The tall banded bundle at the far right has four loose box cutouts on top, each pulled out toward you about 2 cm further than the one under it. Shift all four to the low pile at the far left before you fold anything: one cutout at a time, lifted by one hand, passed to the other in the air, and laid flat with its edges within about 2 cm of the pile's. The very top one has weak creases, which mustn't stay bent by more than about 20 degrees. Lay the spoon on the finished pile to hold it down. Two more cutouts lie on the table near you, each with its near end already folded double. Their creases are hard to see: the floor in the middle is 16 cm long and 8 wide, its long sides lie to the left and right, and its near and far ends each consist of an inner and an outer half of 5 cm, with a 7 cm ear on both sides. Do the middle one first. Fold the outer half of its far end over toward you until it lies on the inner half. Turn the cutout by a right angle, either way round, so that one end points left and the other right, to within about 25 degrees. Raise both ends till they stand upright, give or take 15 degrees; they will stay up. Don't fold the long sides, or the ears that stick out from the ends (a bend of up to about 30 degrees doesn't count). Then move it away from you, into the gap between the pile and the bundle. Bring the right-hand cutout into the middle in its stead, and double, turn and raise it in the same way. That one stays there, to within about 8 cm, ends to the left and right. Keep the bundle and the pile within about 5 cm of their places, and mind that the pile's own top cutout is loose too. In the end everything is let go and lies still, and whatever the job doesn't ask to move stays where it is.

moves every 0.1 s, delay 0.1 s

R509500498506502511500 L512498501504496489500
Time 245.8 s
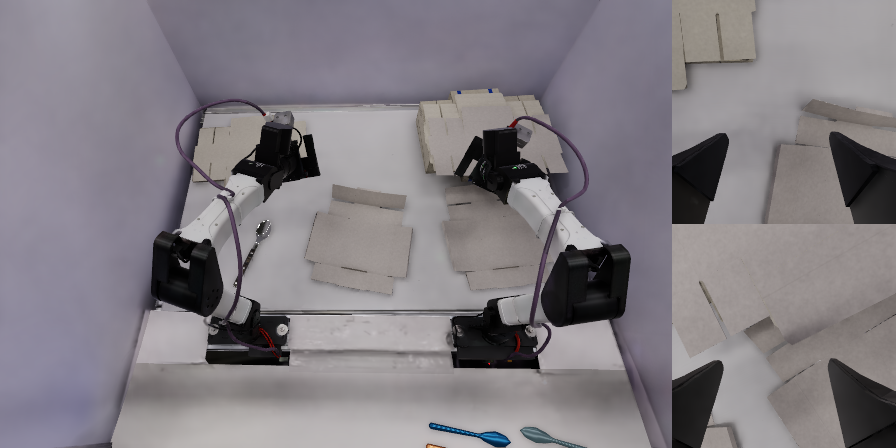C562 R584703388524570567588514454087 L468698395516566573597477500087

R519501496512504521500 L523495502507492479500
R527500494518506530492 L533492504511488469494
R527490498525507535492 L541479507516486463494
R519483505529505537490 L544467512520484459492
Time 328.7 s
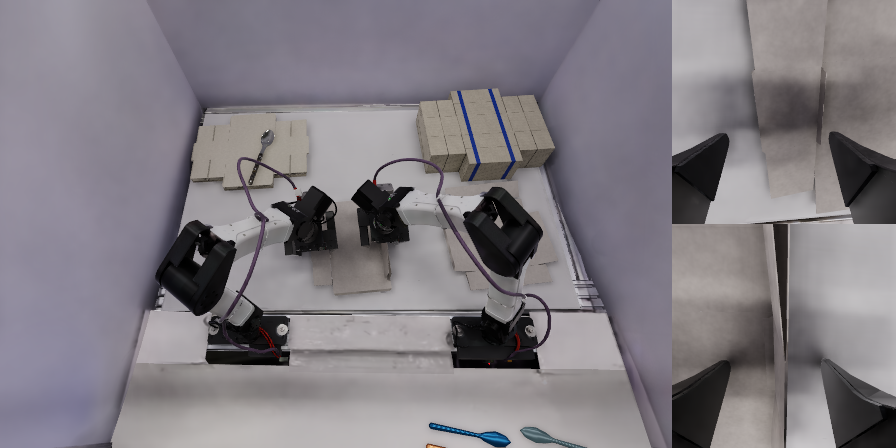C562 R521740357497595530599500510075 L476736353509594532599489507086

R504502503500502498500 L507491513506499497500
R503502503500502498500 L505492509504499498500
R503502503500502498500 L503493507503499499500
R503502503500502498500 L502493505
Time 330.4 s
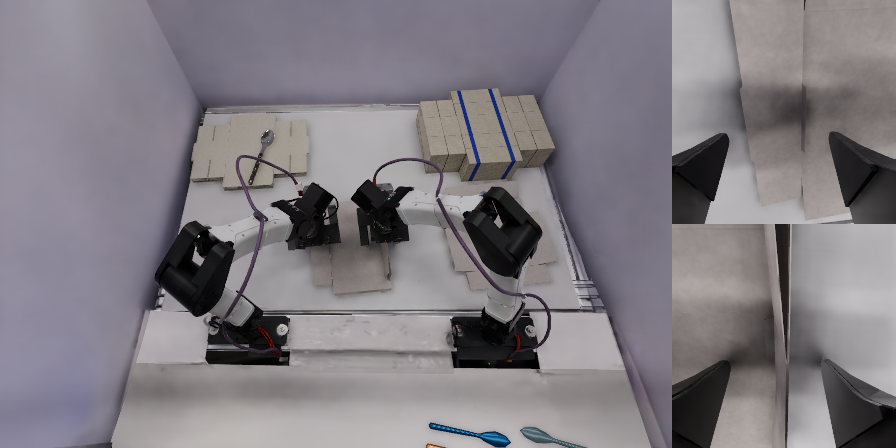C562 R521740357497595530599500510075 L478734357511592537599485507086

R504502502500502498500
R504502502500502498500
R503502501500502498500 L500504500
R502503500500502498500 L501507500
R501503500500502498500 L502510500
R501503500500502498500 L502514500
R501503500500502498500 L502516500
R501503500500503498500 L501519499
R501503500500503498500 L500519497
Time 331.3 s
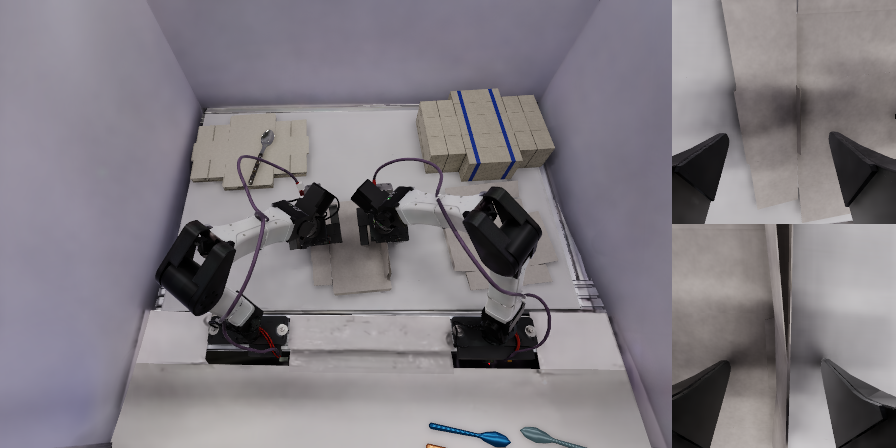C562 R520740358497595530599500510075 L480734357512591538599484507086

R501503499500502498500 L499518496
R502503499 L499517496498499501491
R502503499 L499516496498499501491
R502503499 L499517496498499502480
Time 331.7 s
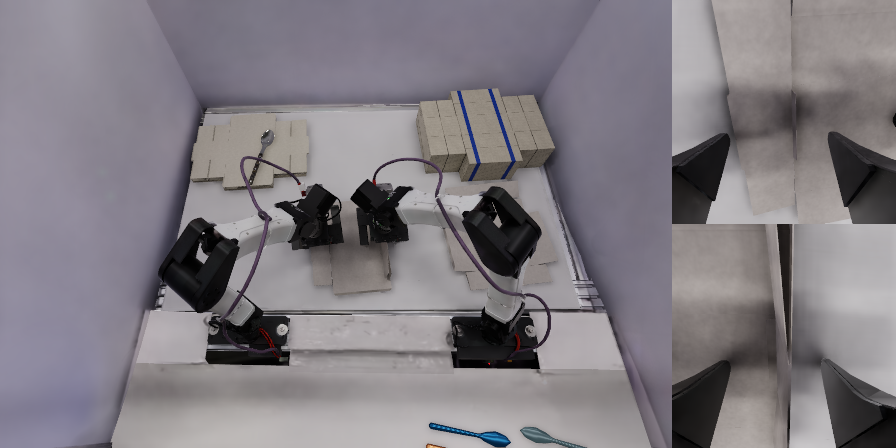C562 R520740358497595530600500510075 L481735358513591539598483507081

R502503499 L500517495498500502486
R502503499 L500516495498500502477
R502503499 L500515496498500502486
R502503499 L500511497499500501483
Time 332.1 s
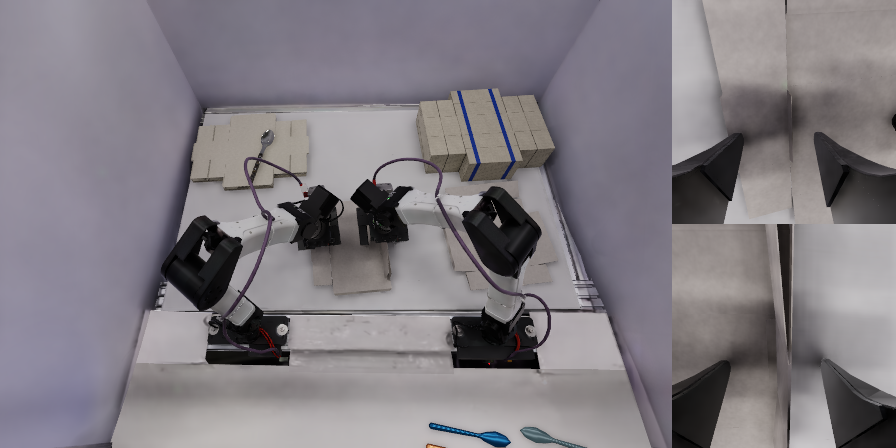C562 R520740358497595530600500510075 L482736357513591539598484507056

R502503499 L501507497500500500492
R502503499 L502498498503499499495
R502503499 L502491498504499497500
R502503499 L503486499506499496500
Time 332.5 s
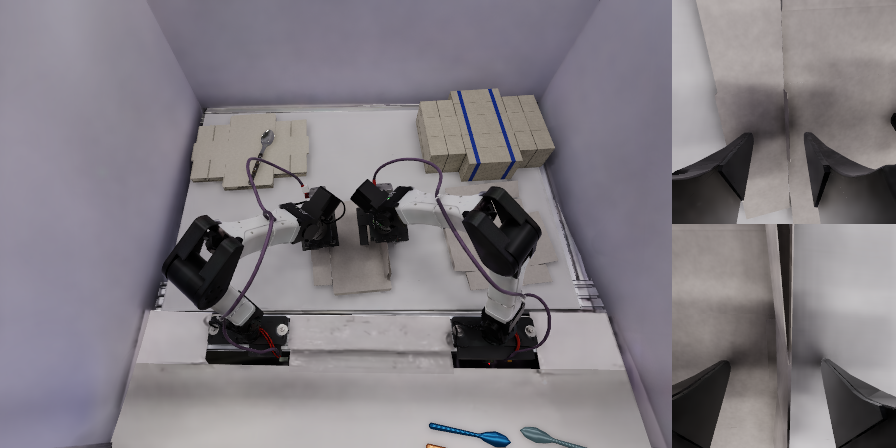C562 R520740358497595530600500510075 L483736357513591539598483506045

R502503499 L503484499506499496500
R502503499 L504488497506499498495
R502503499 L504493496506499500495
R502503499 L503496496508497502492
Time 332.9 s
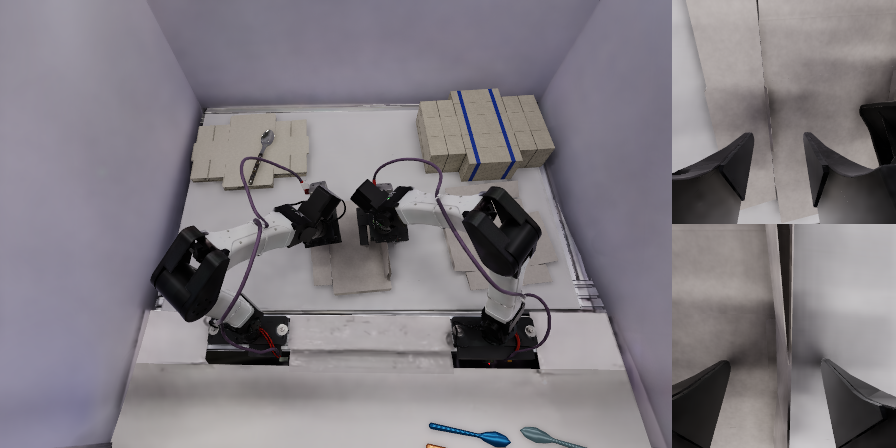C562 R520740358497595530600500510075 L486729357518587547597477504040

R502503499 L503496498510496504500
R502503499 L501497499512495506492
R502503499 L498498500513494508494
R502503499 L495498502514493509492
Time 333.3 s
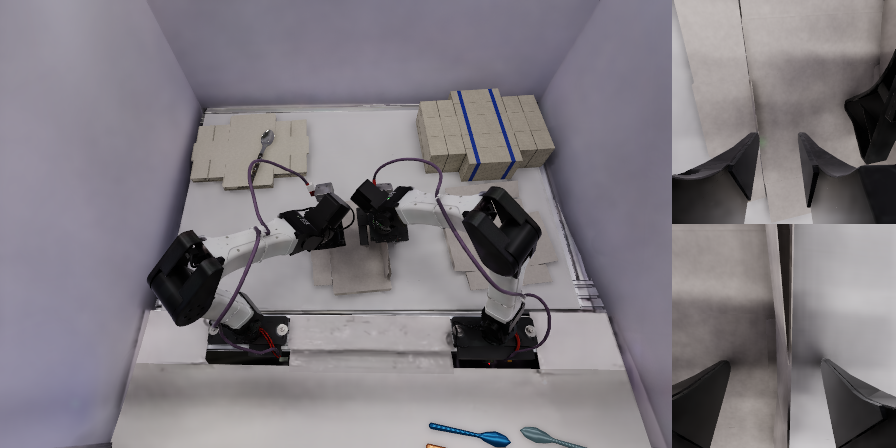C562 R520740358497595530600500510075 L489726356516583554598480503033

R502503499 L492496503515492510495
R502503499 L490496504515493509494
R502503499 L488496504514493509500
R502503499 L487498504511494507500
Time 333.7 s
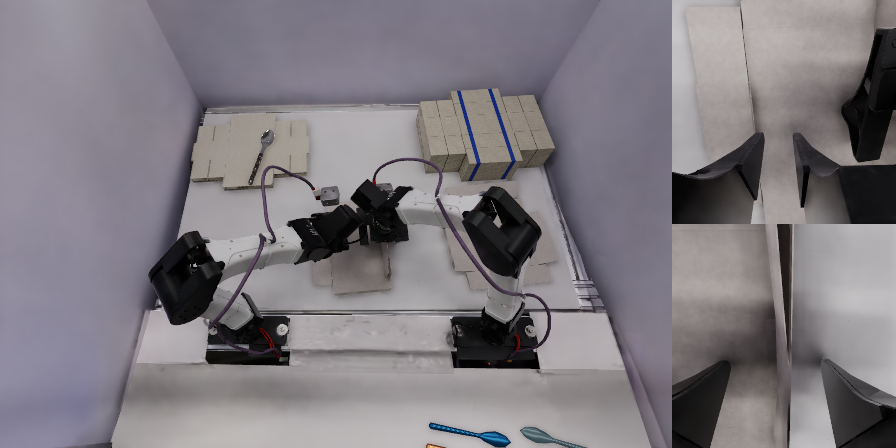C562 R520740358497595530600500510075 L490723356508575566599487504024

R502503499 L487501504508495506500
R502503499 L488503503505496505500
R502503499 L489506502503497504500
R502503499 L490507500502498503500
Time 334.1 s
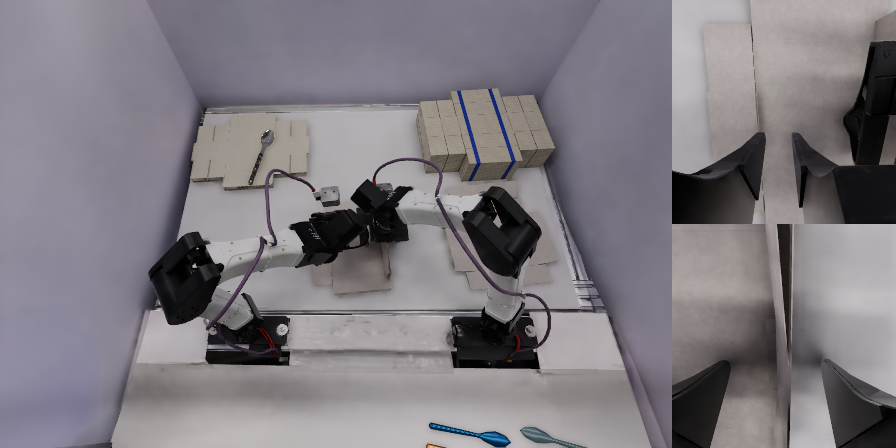C562 R520740358497595530600500510075 L489722357504571570599489506024

R502503499 L491507499501498503500
R502503499 L493506499
R502503499 L498502501
R502503499 L499502501
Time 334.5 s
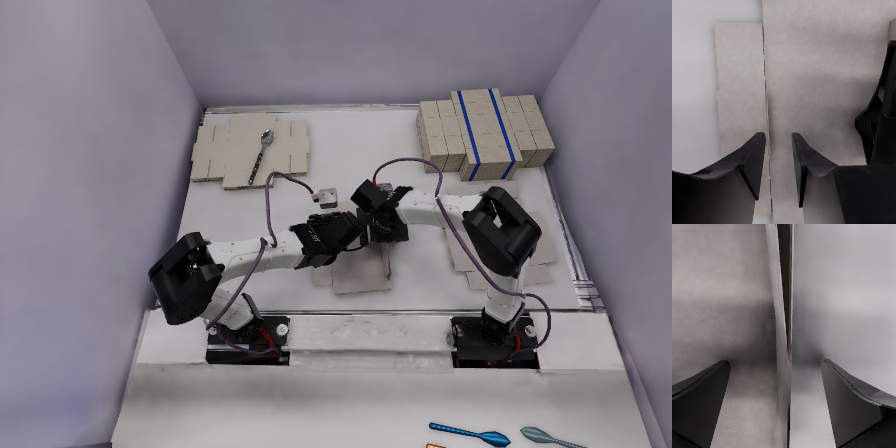C562 R520740358497595530600500510075 L487723356501570571599492507024

R502503499 L500502500
R502503499
R502503499
R502503499
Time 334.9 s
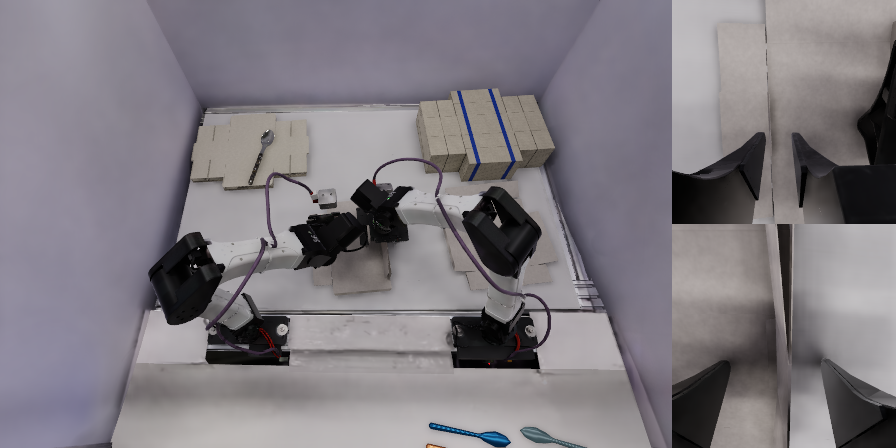C562 R520740358497595530600500510075 L487723356500570571599492507024

R502503499
R502503499
R502503499 L493500499495501498519
R502503499 L486500499489503495519
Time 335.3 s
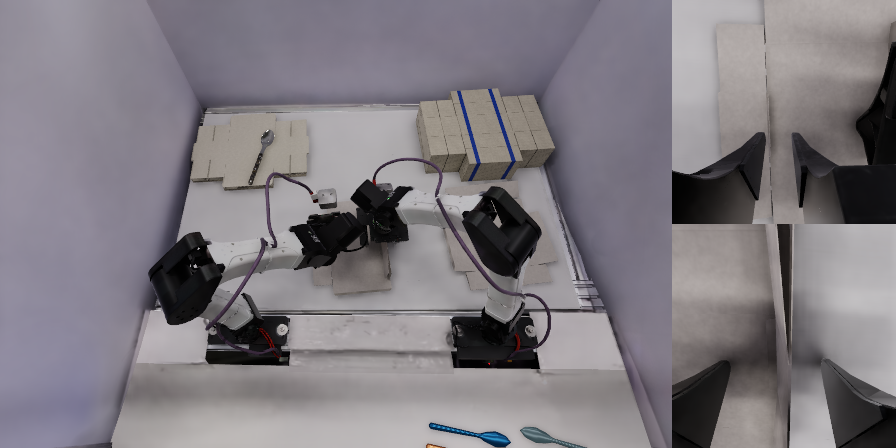C562 R520740358497595530600500510075 L487723357501570571599492507026

R502503499 L480500498484504493533
R502503499 L476500497481506492520
R502503499 L479504492479509493533
R502503499 L481508487477511493520
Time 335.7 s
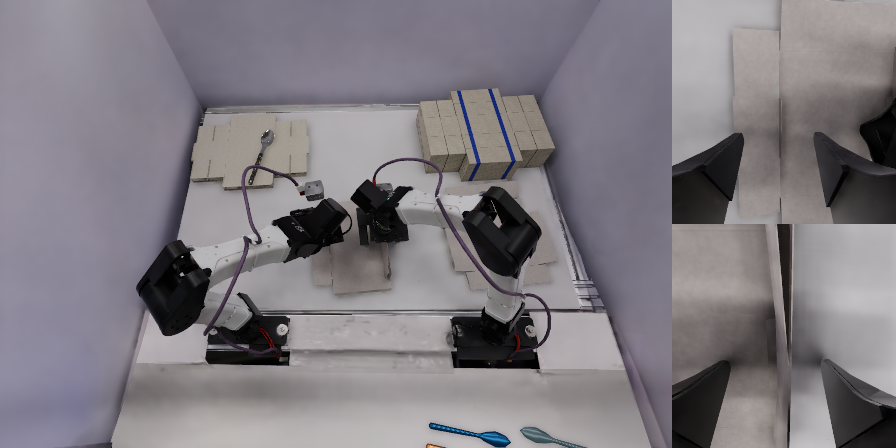C562 R520740358497595530600500510075 L480721359506577564598483511066

R502503499 L489514486478511495519
R502503499 L496517486479510497507
R502503499 L506521488482509499500
R502503499 L511525492484508501500
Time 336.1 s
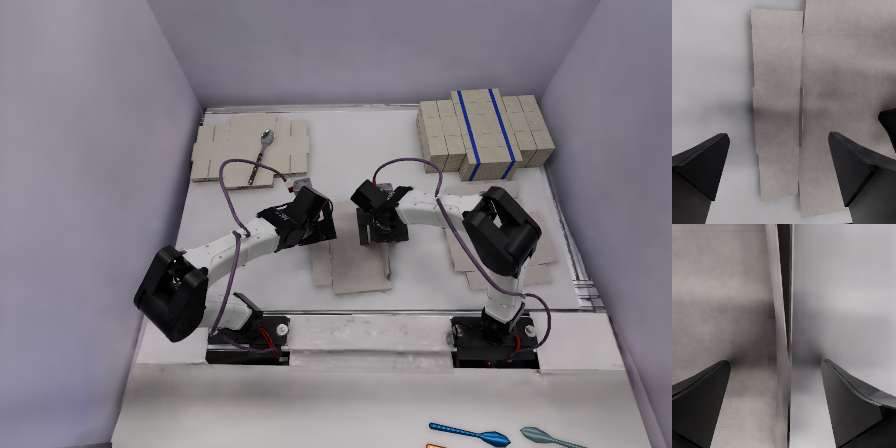C562 R520740358497595530600500510075 L476726357510586551598482510085

R502503499 L512521497488505501500
R502503499 L512513502492504500500
R502503499 L512506504496503498500
R502503499 L512503506498503496500
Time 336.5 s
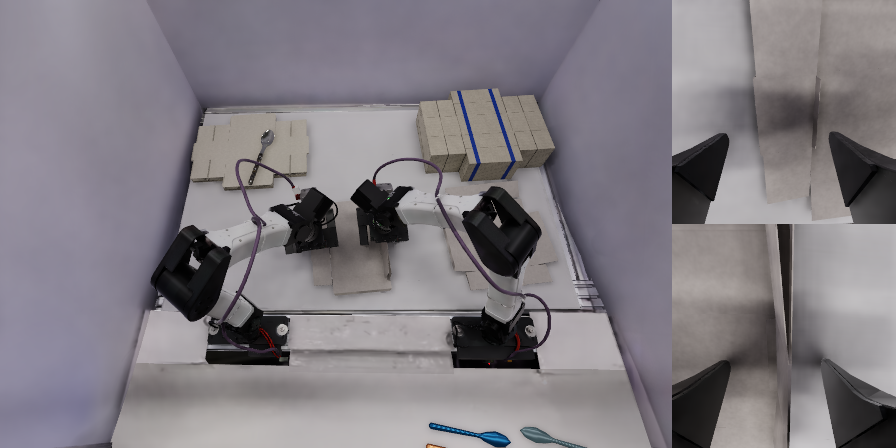C562 R520740358497595530600500510075 L476735355507592538599489509086

R502503499 L512502506500503495500
R502503499 L512504506500502495500
R502503499 L510505504499503496500
R502503499 L508508501498502497500
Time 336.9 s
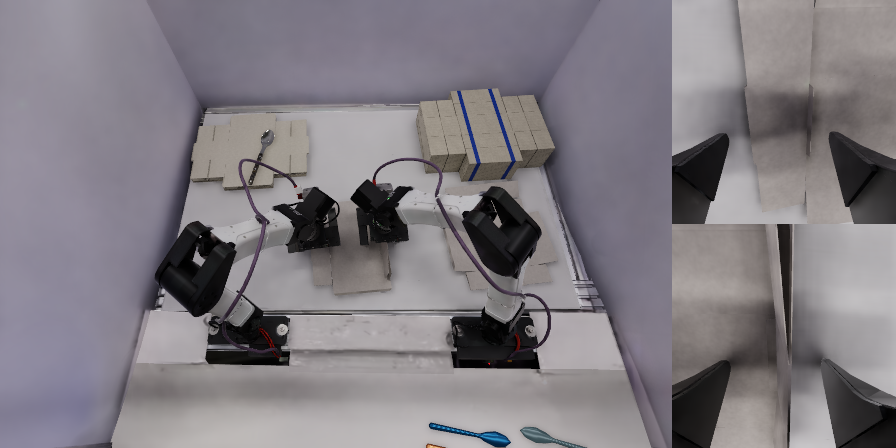C562 R520740358497595530600500510075 L478735356508591540599487509086

R502503499 L506507499497502498500
R502503499 L505506498497502498500
R502503499 L504505497497502498500
R502503499 L503504497497502498500
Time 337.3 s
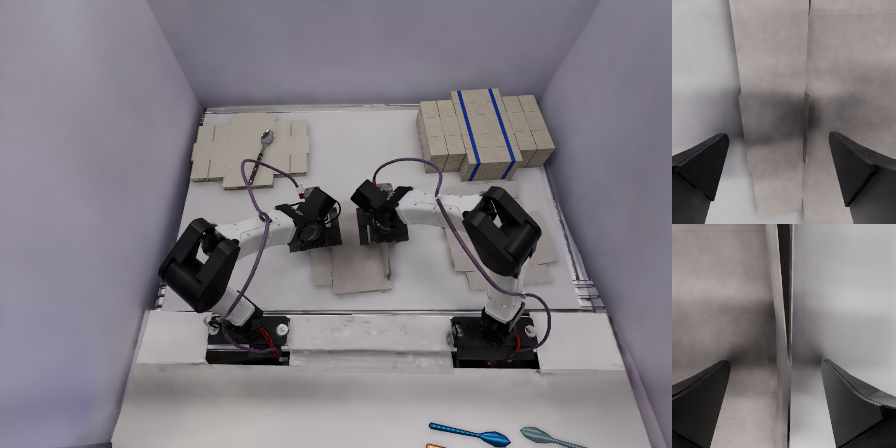C562 R520740358497595530600500510075 L479737357509591540599486509086

R502503499 L503504496497502498500
R502503499 L502505496497502498500
R502503499 L502504496497502499500
R502503499 L502503497498502499500
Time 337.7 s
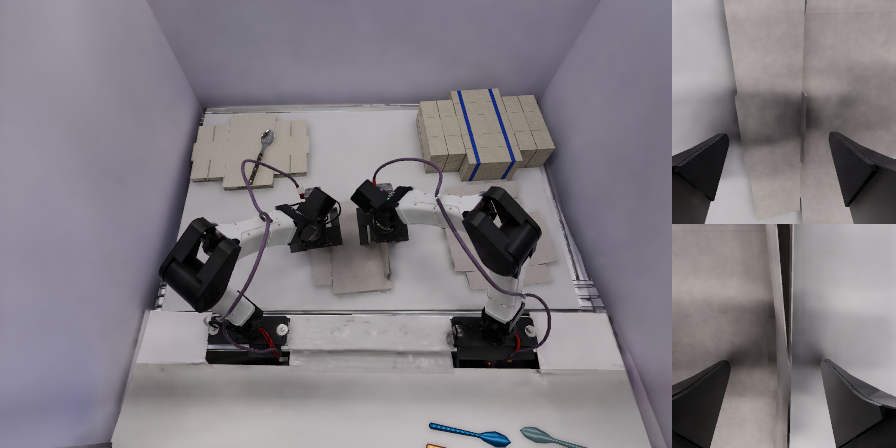C562 R520740358497595530600500510075 L479737357510591539599485508086

R502503499 L501501499
R502503499
R502503499
R502503499
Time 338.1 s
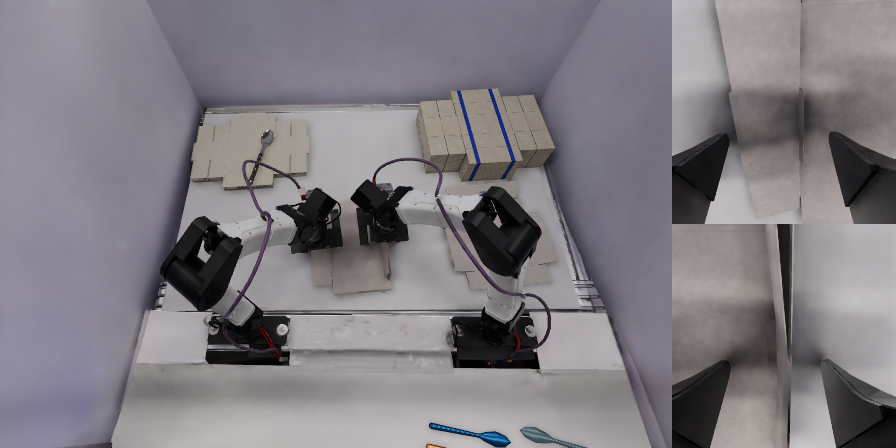C562 R520740358497595530600500510075 L480738356512592537599485507086

R502503499
R502503499
R502503499
R501503499 L501501501500499501486
R501503499 L502502501500499501486
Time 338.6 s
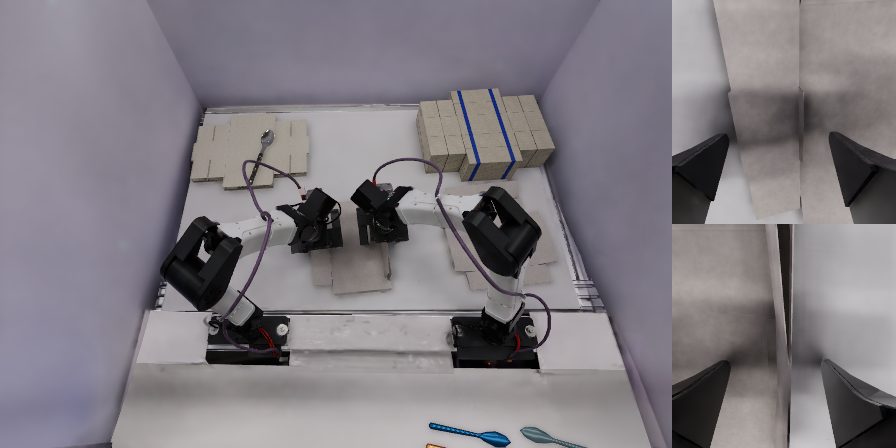C562 R520740358497595530600500510075 L480738356512592537599485506084

R501503499 L504503501500499501475
R501503500 L506504501500499500485
R500503500 L508503502501499500475
R500503500 L510502503501499499485
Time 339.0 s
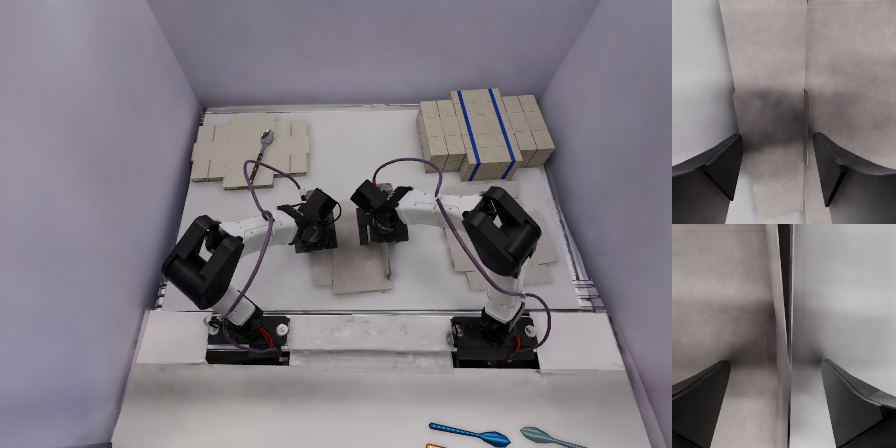C562 R520740358497595530600500510075 L479739356510592537599487507057

R501503499 L512494503503500496489
R502503499 L518485503505500493500
R502503499 L521479503507500491500
R502503499 L523473503508500490500
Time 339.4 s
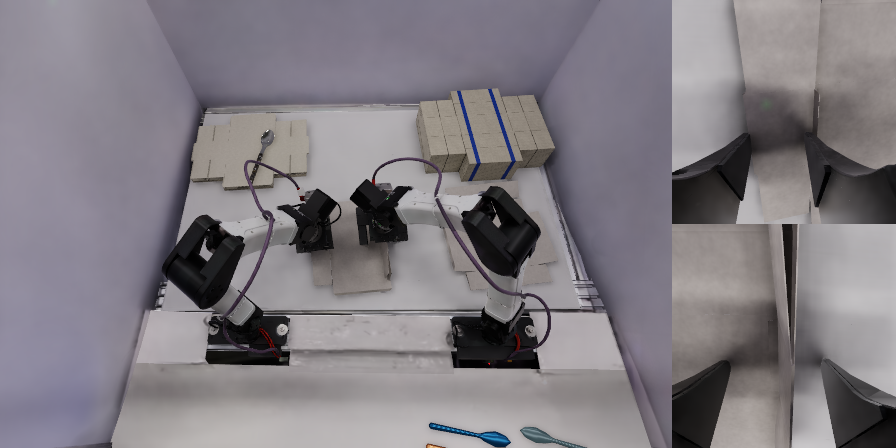C562 R520740358497595530600500510075 L478739356507592537599490508045

R502503499 L525469503510500488500
R502503499 L527468503510500488500
R502503499 L528471503512499490492
R502503499 L528475503514498493492
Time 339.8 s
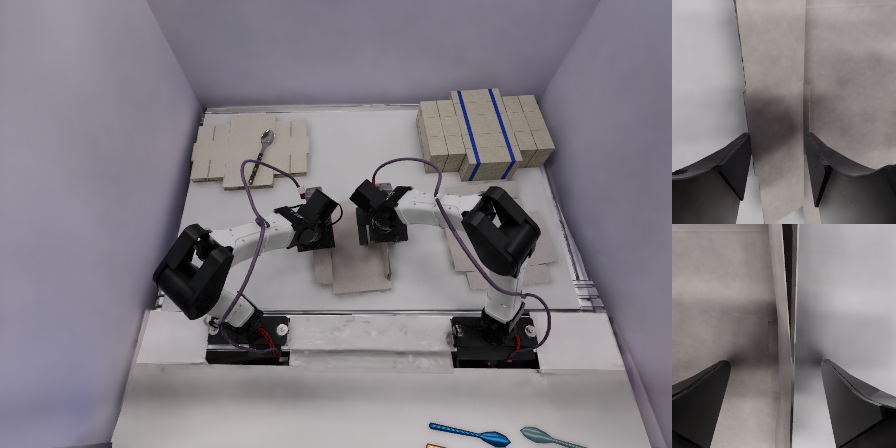C562 R520740358497595530600500510075 L480733356510589544599486506044

R502503499 L526478503515497496488
R502503499 L520480504517495499493
R502503499 L512480506518493503491
R502503499 L506479507519492505495
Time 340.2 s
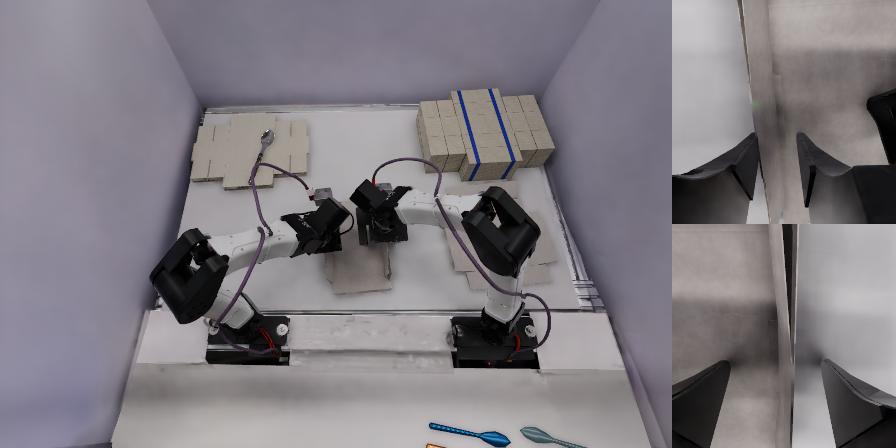C562 R520740358497595531600500509075 L486730355511584553599485503031

R502503499 L502479508519492505493
R502503499 L500479508518492504500
R502503499 L498481508515493503500
R502503499 L498482508513494502500
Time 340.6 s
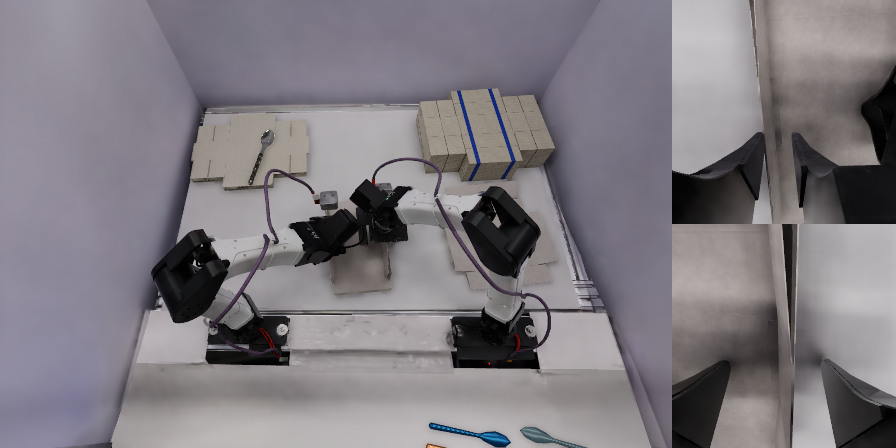C562 R520740358497595531600500509075 L488728354504577564600492503024

R502503499 L498485507510495500500
R502503499 L499486506508496499500
R502503499 L500488505506497498500
R502503499 L501489504505497498500
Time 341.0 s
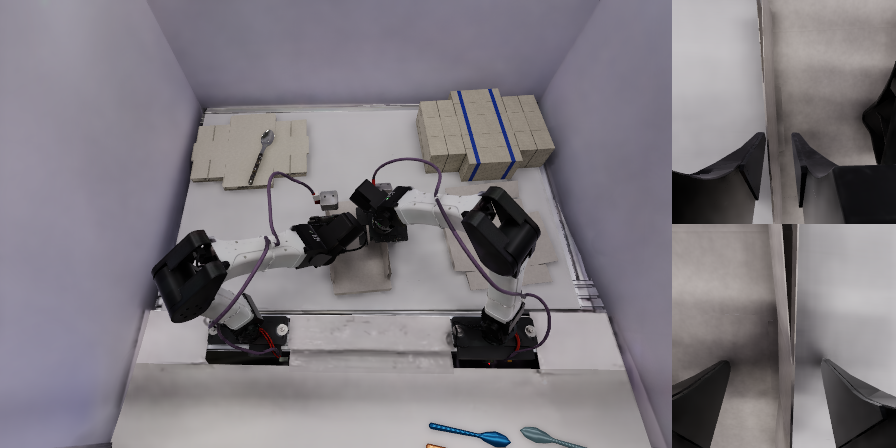C562 R520740358497595531600500509075 L487726356501573568600494505024

R502503499 L501490503505497498500
R502503499 L501491502504498498500
R502503499 L501493502503498499500
R502503499 L500496502
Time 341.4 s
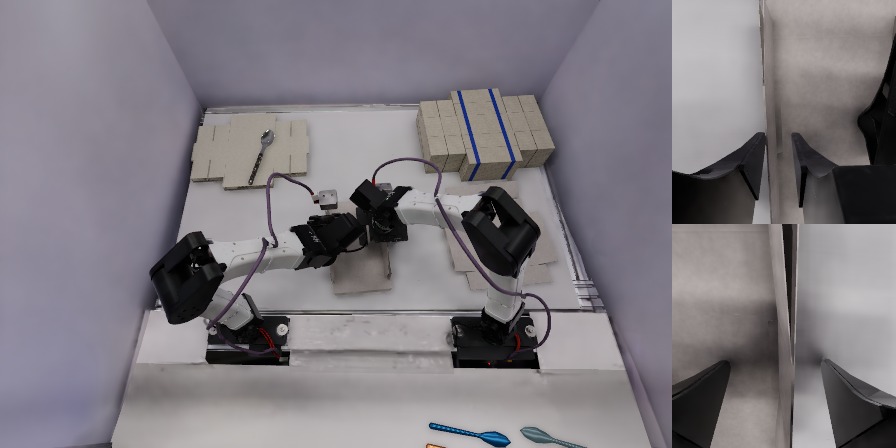C562 R520740358497595531600500509075 L487724356501571571599492507024

R502503499
R502503499
R502503499
R502503499
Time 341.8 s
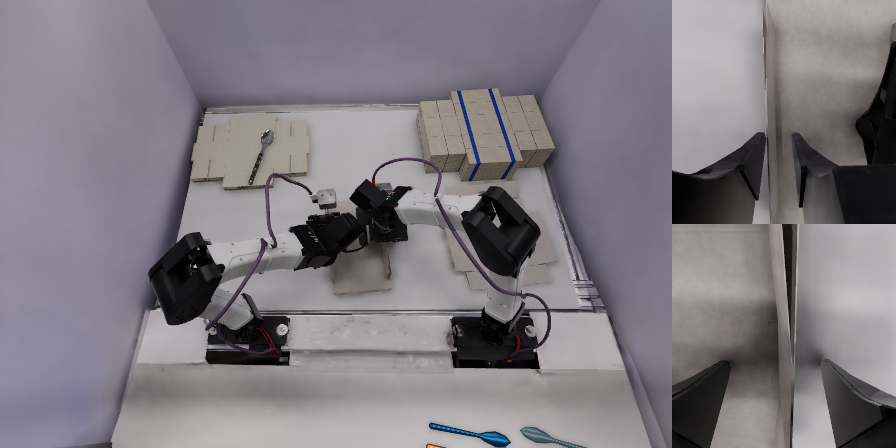C562 R520740358497595531600500509075 L487723357500570572599492508024

R502503499
R505494499501502497500 L501503499499501501536
R508486500504502496500 L501505500500501502536
R510480501505502495460 L499514499500500505526
R512474501506502495460 L498523500501500508500
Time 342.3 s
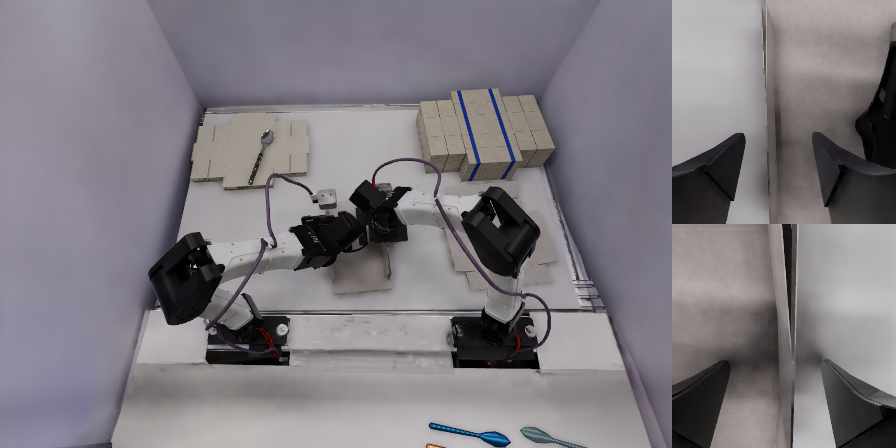C562 R520739358498595531600499509070 L487723356500570572599492508059

R512474502505502496460 L496529500501499510500
R510475503505502497462 L495529500502499509500
R505476504505501500467 L494521500502499506460
R502477504505501501484 L493514500502499504460
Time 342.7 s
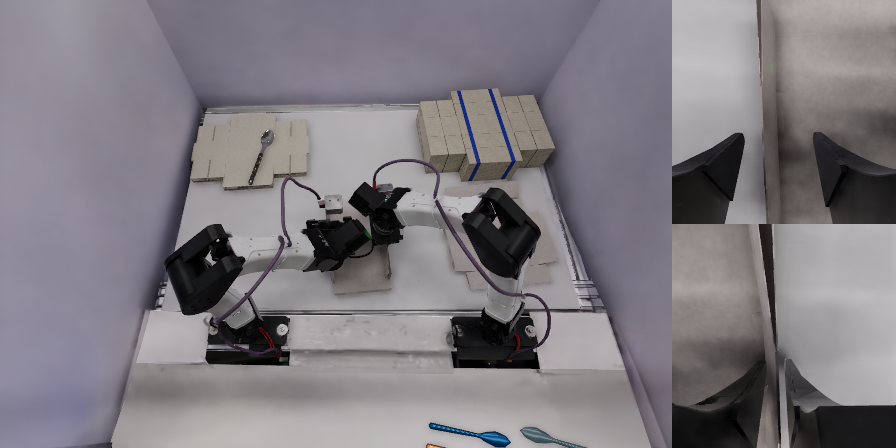C562 R523739357504594532599493509009 L487730356495569572600500507055

R499477504504501503500 L494508500501499502460
R499477504504501503500 L495507500500499502487
R498479504504501503500 L494508499500499502492
R497484504503501503499 L495508498
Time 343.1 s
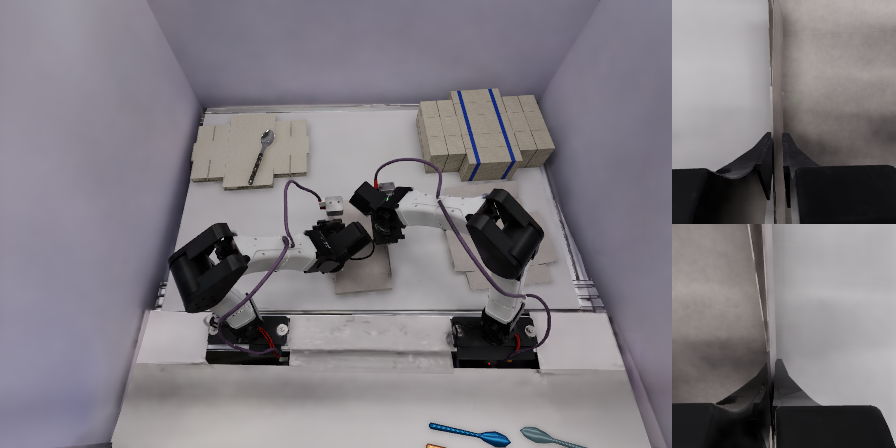C562 R524736357505594534599492508002 L487731357494568573600501508008

R496492504 L495508498
R497499502 L497506498
R499502501 L499503499499500500492
R500503500 L500501500500500500492
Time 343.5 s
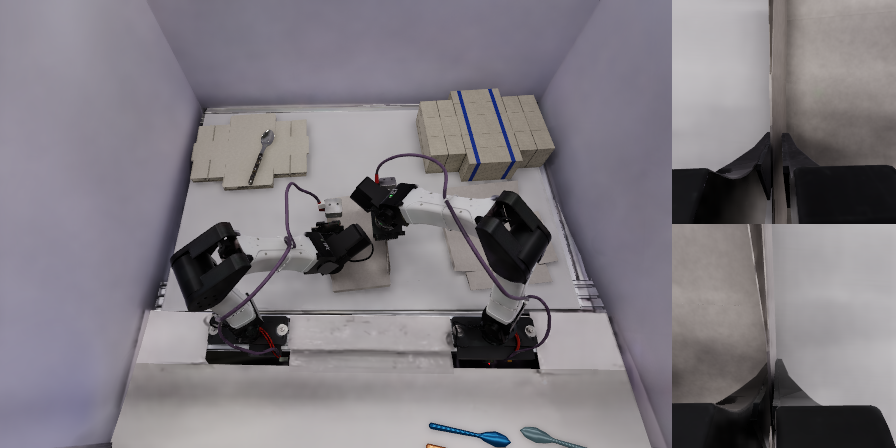C562 R523732358503593536600494507002 L486732356492568573600503508006

R500503500
R500503500
R500503500
R500503500
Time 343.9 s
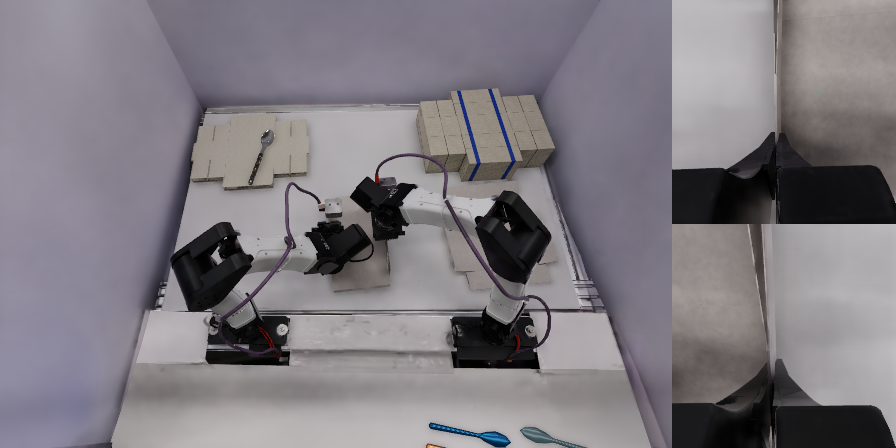C562 R523732358503593537600494507002 L486732356492568573600503508002

R500503500
R500503500
R500503500
R500503500
R500503500500499500533 L500500500
R500502500500499500533 L500499500
R501488500500499502540 L500494506
R502474499501499503519 L500489511
R505457498502499505522 L502482521
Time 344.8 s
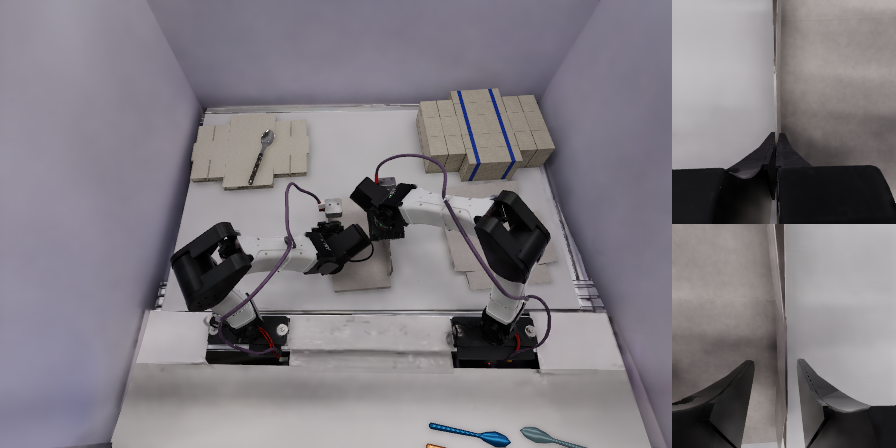C562 R523732358503593537600494507041 L486733357492568573600503508002

R508441498503499508512 L504475530
R524443498505499508511 L508474545
R540455497505498506505 L511478555
R563478497504498502507 L511487564498504501499
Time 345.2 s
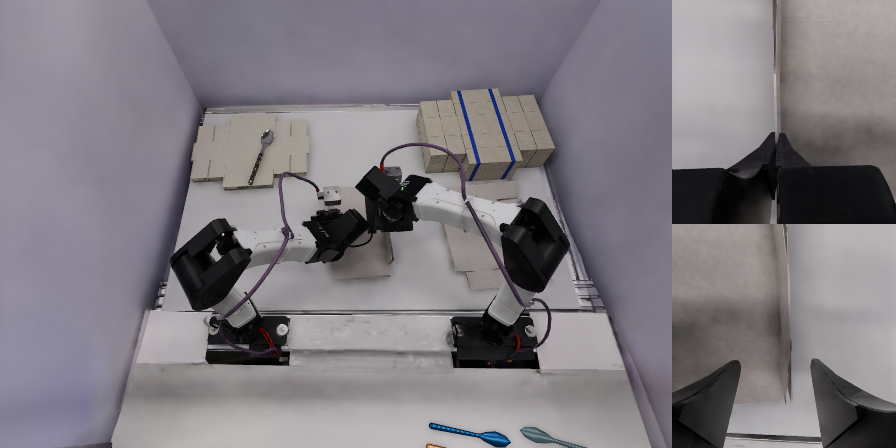C562 R525716360494590544600504506062 L485728367489567573599503512002

R577498493503497499500 L514491571499505500499
R580507494504496499506 L517491576500506499499
R575505497506494500500 L518489578501506498499
R570502501508493502506 L519487580502506498499
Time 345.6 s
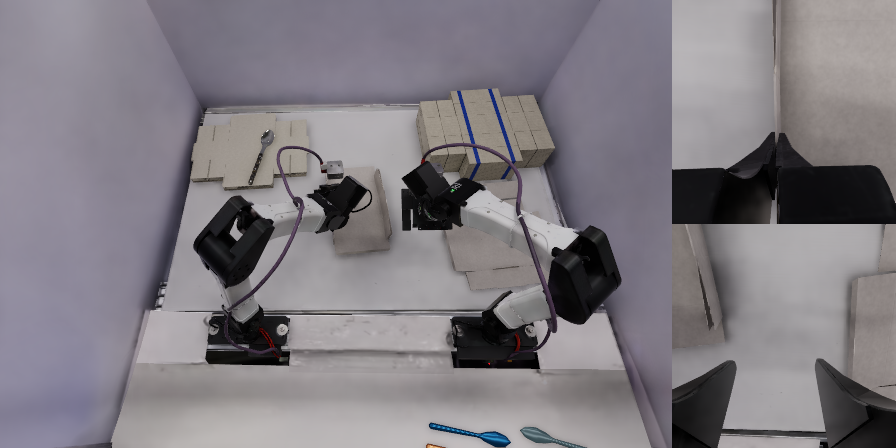C562 R547716358497589546600502502067 L486730385486569571599506513002

R568501503509492502500 L518486580502506498499
R568503502509490501505 L516486579502506498499
R567505501509489501500 L514487578502505498499
R565505501509488501506 L512488577501505499499
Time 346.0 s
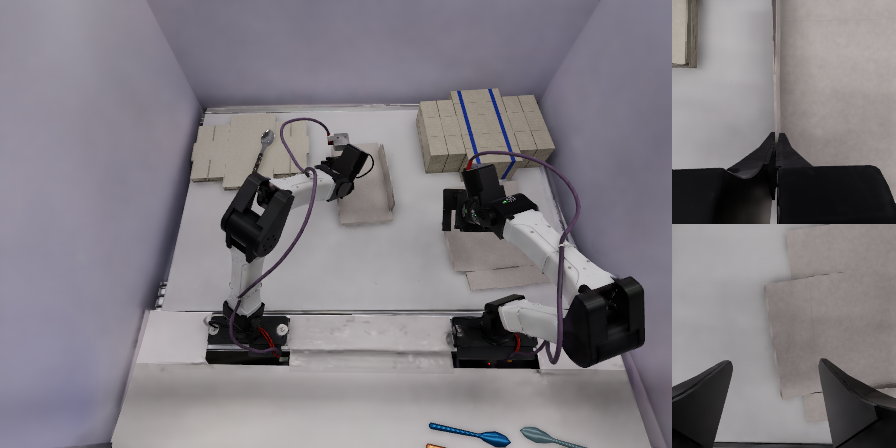C562 R575716359498585553600503498073 L490730411488568572599506512002

R563505502510487501500 L510490575500505500499
R561505503510486501506 L508492570499505500499
R560505504511484501500 L505494565498505501499
R559504505512484500506 L503497552497504501499
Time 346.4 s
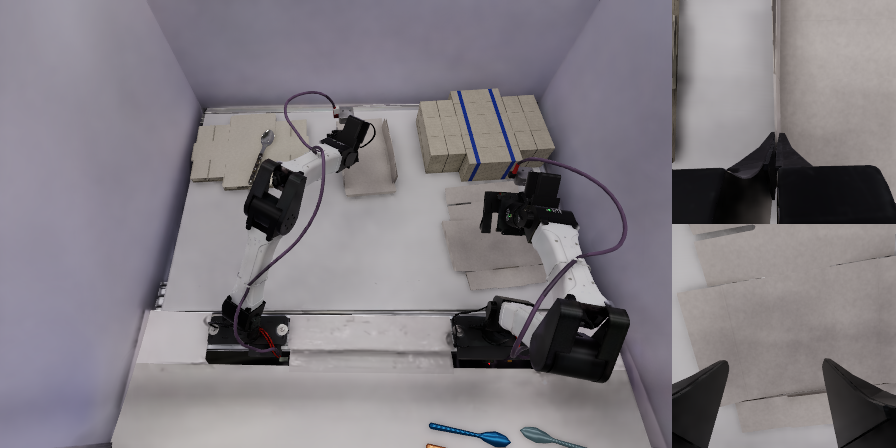C562 R597718359499582557600504495079 L494730432488567574599505511002

R559505507512484500500 L501499541497504501499
R557503510514484500506 L499503527496504501499
R557499514515484499500 L499504521497504501499
R548502516516485498500 L498500514498503500499
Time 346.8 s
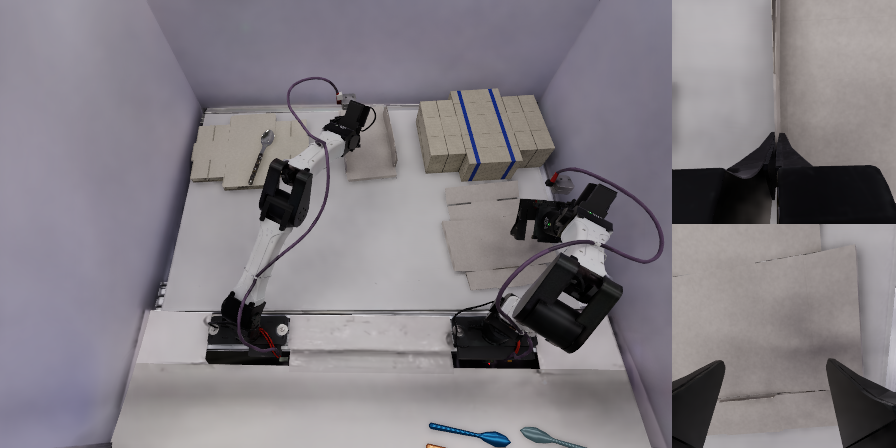C562 R621723357495580560600508498086 L496733446489567573599506510002

R539509516514486497500 L497499509498503500499
R521517514512488497500 L495499504498502500526
R511522513510490498500 L495498503498502500526
R502519511510492497500 L495488503499502499535
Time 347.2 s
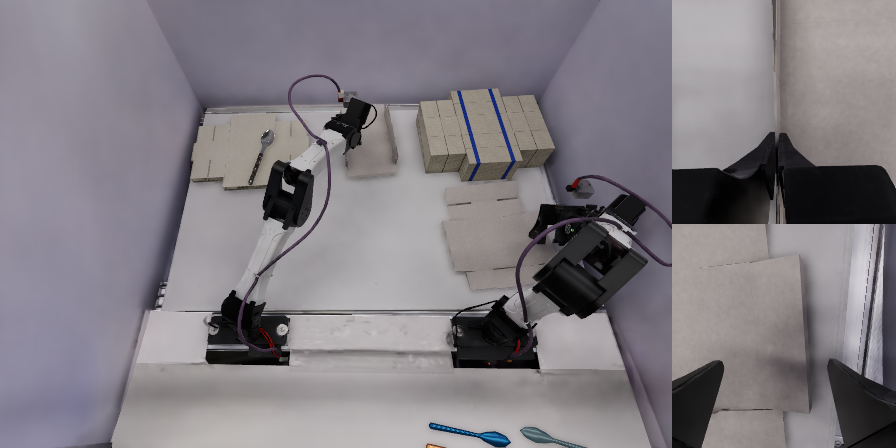C562 R631729359492577563600508504086 L496734448489567573599506510014

R494520507509494498500 L496474504501502498515
R491516504507495500500 L497457505504502497510
R492510504507495500500 L499442506506502496500
R494503506506496500500 L501439505507502496500
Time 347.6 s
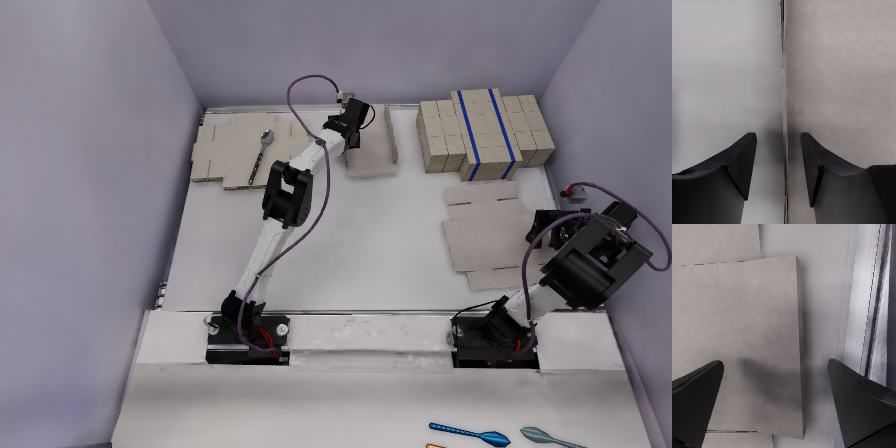C562 R631735360492575566600505506086 L494735447488569571599508509039

R493501504506496501500 L502435506508502495500
R491500503505496502500 L501441506508502496500
R491501501504496502500 L501446505507502496500
R489501501504496503500 L501451506507502496500
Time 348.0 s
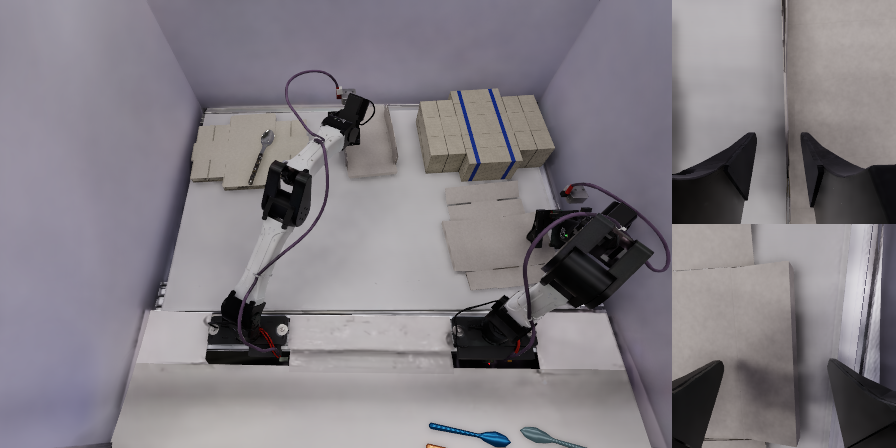C562 R633735361494574567600503506086 L494730447489569572599507509039

R489501500503496503500 L501453505507502496500
R491501500503496503500 L501454505507502496500
R494499501503497501500 L501454505507502496500
R497499501 L501457505506501496500
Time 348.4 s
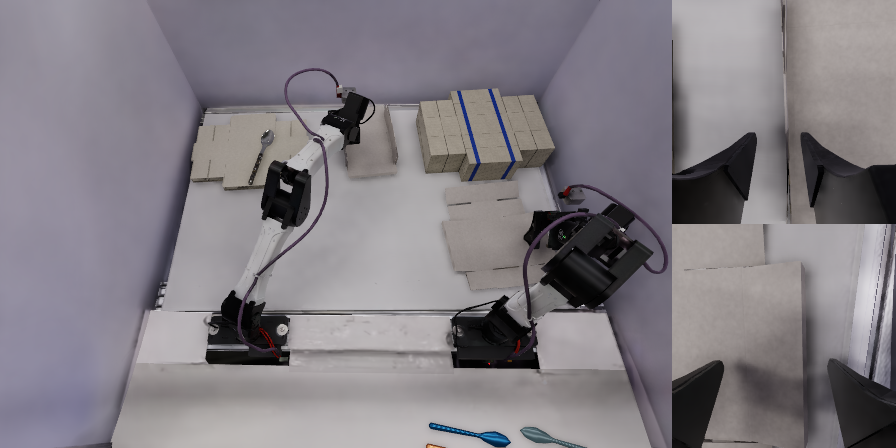C562 R630736361490572568599505509086 L495728447489568572599507508039

L500466505505500497500
R501498500 L500482503503500498500
R502498501
R502498500 L499513497497500501500
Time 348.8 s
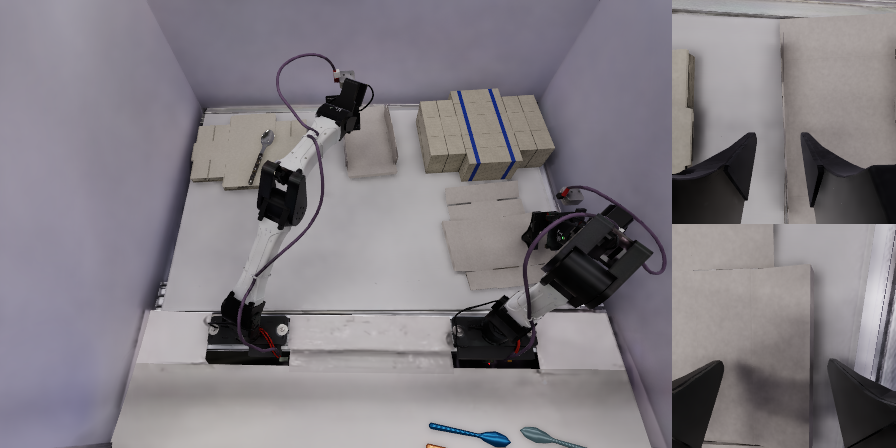C562 R629736361488571569599506511086 L495715449492563578600502508039

R502498500 L499516497497500501500
R502498500 L499515497497500501500
R502498500 L499514498497500501500
R502498500 L500509500
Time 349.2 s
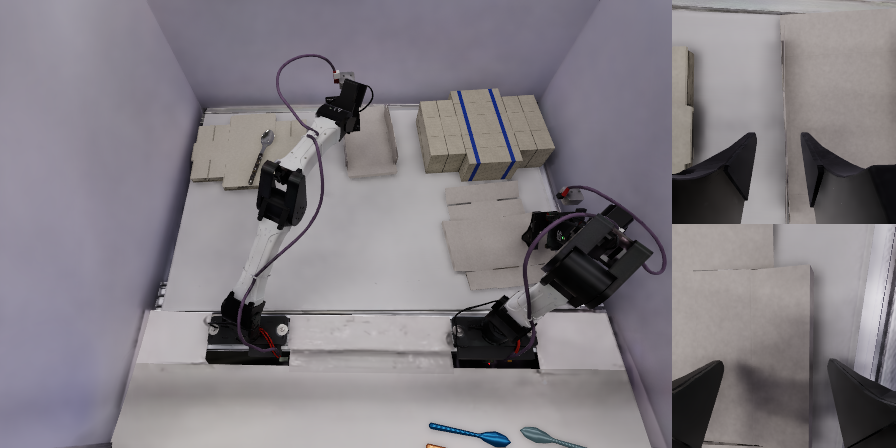C562 R629736361488571569599506511086 L495716449492564577600502508039

R502499500 L500506501
L500506501
L500506501
L500505501
R495499500499502500500 L500505501
R488499499499503500500 L501505501
R475500499499504500500 L501505501
